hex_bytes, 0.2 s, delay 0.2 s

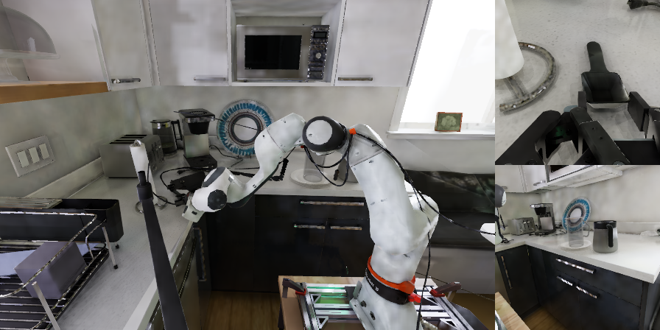R -291 536 892, -56 41 72, 79 0 61, 47. Camera 559, 0 38 92, 100 0 0

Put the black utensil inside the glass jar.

8047FC7FE7F97F87FBF2C
